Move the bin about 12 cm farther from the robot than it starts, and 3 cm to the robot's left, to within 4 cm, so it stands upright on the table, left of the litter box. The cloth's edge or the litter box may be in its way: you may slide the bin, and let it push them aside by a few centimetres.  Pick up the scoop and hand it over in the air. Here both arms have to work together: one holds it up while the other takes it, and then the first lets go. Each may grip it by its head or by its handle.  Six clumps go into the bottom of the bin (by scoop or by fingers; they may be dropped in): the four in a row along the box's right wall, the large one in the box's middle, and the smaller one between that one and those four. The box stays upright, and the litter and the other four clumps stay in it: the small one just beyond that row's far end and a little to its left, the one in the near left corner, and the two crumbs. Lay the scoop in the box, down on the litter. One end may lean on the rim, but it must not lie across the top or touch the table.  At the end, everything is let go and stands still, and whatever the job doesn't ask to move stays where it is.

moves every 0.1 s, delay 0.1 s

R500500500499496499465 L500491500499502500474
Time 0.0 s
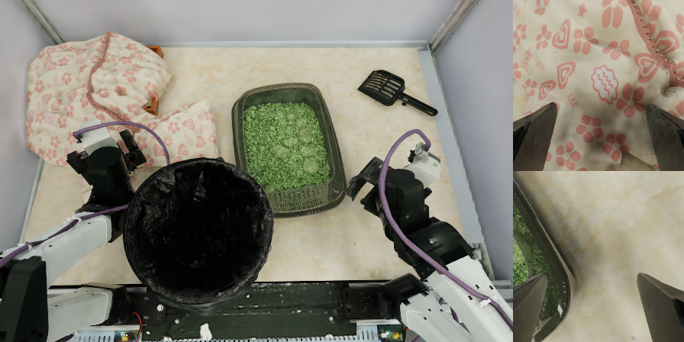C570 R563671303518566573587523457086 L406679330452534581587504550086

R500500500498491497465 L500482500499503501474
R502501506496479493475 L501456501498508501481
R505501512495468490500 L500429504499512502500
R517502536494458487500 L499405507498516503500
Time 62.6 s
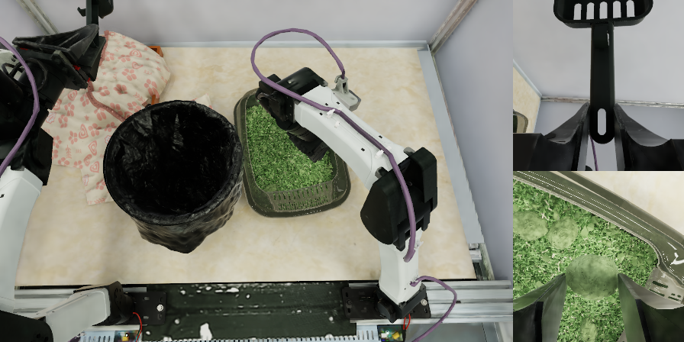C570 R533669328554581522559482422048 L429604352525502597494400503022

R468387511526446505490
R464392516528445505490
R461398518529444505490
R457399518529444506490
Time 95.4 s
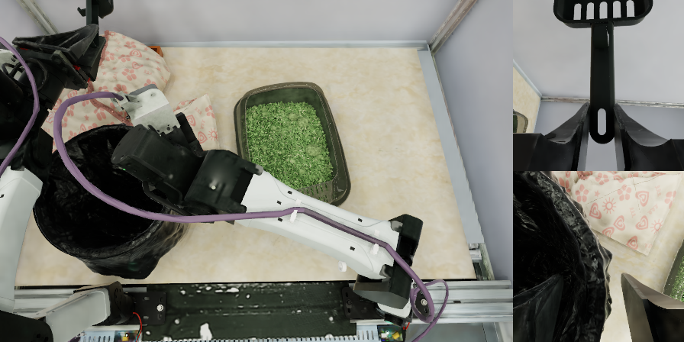C570 R453636306455559566585505553055 L429604352525502597494400503022

R500492503499500505460
R502493502499500504460
R503492502499500503460
R504492502499500503483
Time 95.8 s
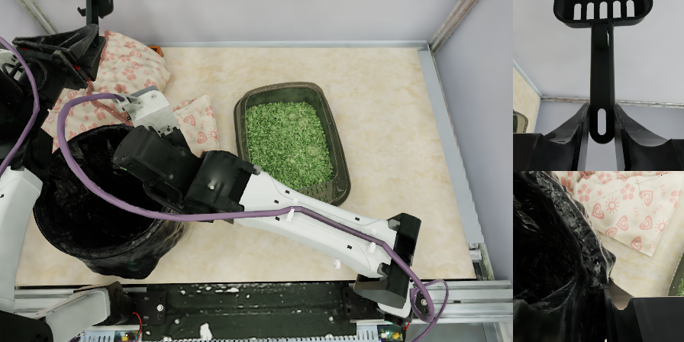C570 R452637307453559566584507553011 L429604352525502597494400503022

R504492502500500503489
R504493501
R503493501
R500493501
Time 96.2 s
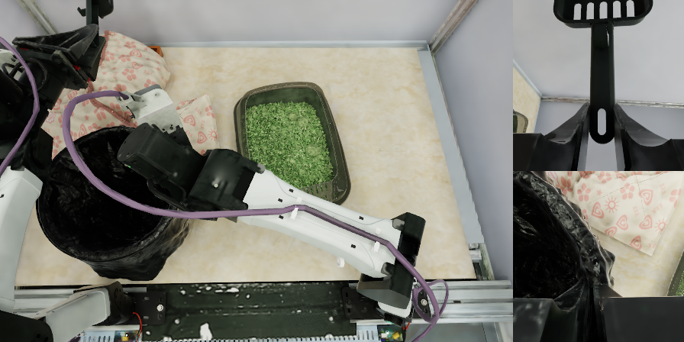C570 R454637307453559565584508553004 L429604352525502597494400503022

R499493500
R499493500
R499493500
R499493500
R499494500
R499494500
R498494500
R498494501
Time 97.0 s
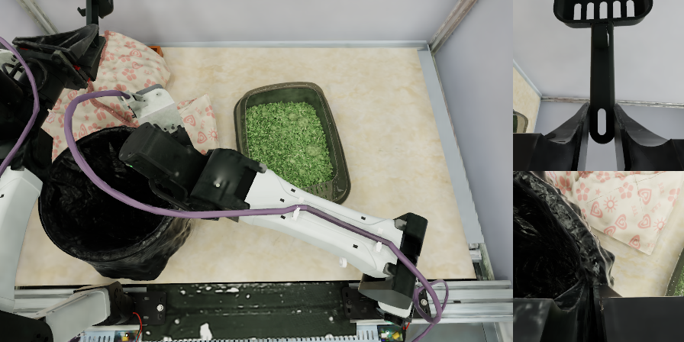C570 R454637307453559565584508553004 L429604352525502597494400503022

R497495501
R497495501
R497495501
R497495501
R497495501
R498495501
R498495501
R498495501
R500493502501501501496
R503491504501501500496
R513488509502500499496
R522488513502500497496
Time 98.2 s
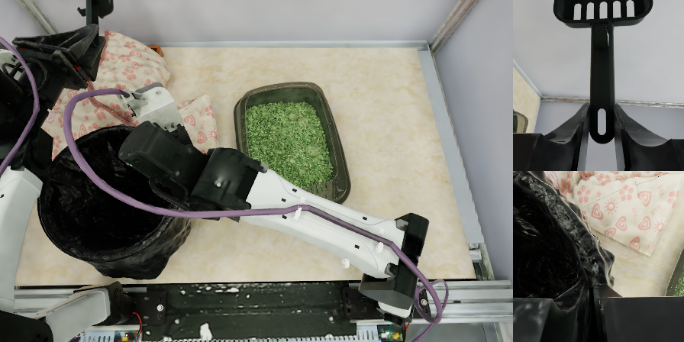C570 R454635307453558566584508553005 L429604352525502597494400503022

R533494517501500496496
R539498518500500496496
R541506516499499496496
R538510515498498496496
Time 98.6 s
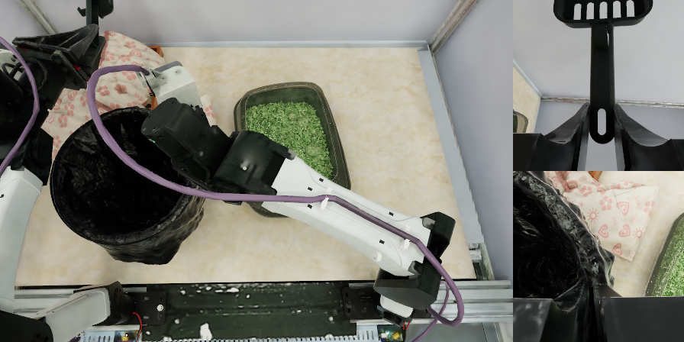C570 R463630314454557568585507552005 L429604352525502597494400503022

R531513514498497498496
R526513514498497499496
R519516511498497500496
R514519508498497501496
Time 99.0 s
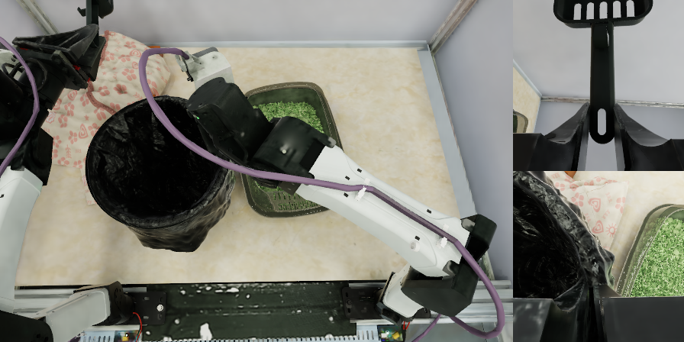C570 R476630320456558569586506550005 L429604352525502597494400503022

R507520504498497502496
R503520502497497502496
R499518501497497501496
R497516501498497500496
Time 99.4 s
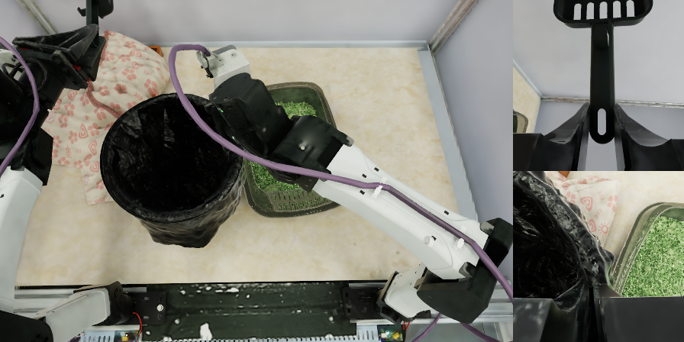C570 R480632322454557568586508551005 L429604352525502597494400503022

R497515501
R497513500
R497512500
R498512500
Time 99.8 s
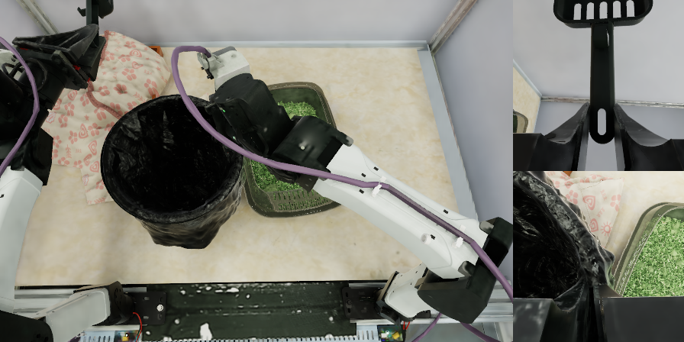C570 R480633322452557567585509553005 L429604352525502597494400503022

R498511500
R499509501
R499505501
R499503501
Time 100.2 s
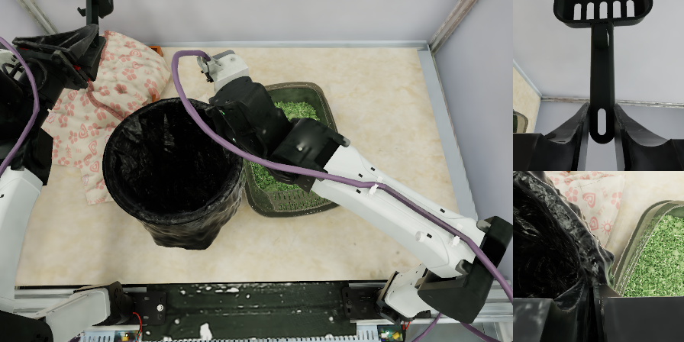C570 R480635322452558566584509553005 L429604352525502597494400503022

R499503501
R499503501
R499503501
R499503501
R499503501
R499503501
R499503501
R499503501
R499502500
R499502501499501499540
R499502501499501499540
R501504500499500498540
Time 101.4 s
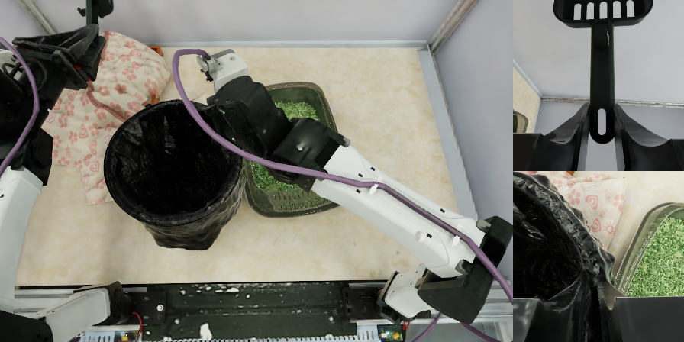C570 R478633322450556567584511553026 L429604352525502597494400503022

R505512496497500495518
R507517494496500493514
R507517494496500493507
R508517494496500493500
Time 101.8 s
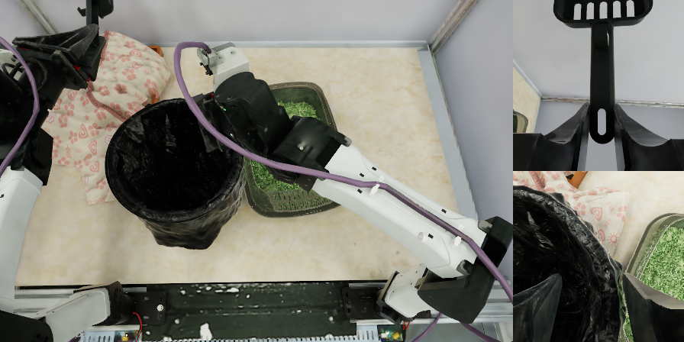C570 R477631323449553568584513553058 L429604352525502597494400503022

R508516495496500493500
R507513497497500494500
R505500498498500496500
R503487499
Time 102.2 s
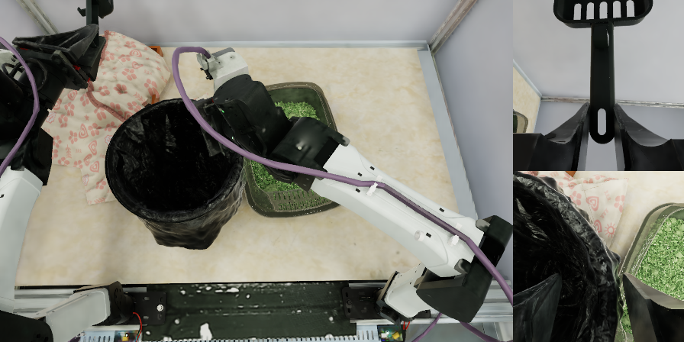C570 R479634322451558566584511553059 L429604352525502597494400503022

R502462501
R502440504502501501500
R525446520502510501500
R549466533500519499500
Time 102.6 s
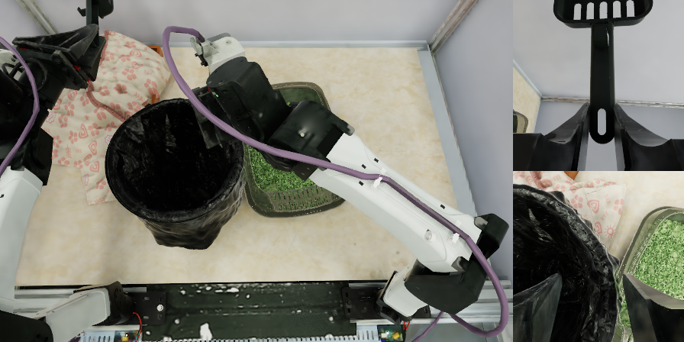C570 R478624323451557566584511553059 L429604352525502597494400503022

R574500542496531496500
R584516547494540496500
R580530533495547497500
R575543521496553498500
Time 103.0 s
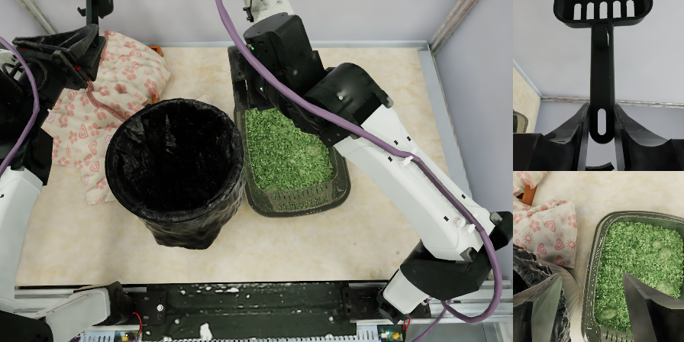C570 R498620337474559576596509526059 L429604352525502597494400503022

R570557507496556498500
R570555500499559499500
R571550499502562500500
R573552499503564499500
